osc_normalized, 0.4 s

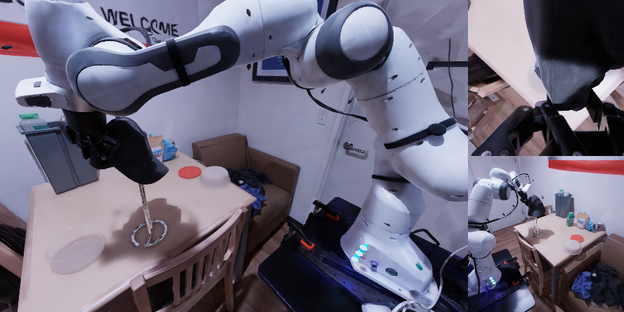R 569 585 398, 39 5 -92, -70 -64 -33, 41. Camera 7 574 620, 68 -60 -42, -64 -77 6

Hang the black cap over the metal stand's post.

[-0.001, 0.023, 0.000, 0.000, 0.009, -0.011, 0.94]
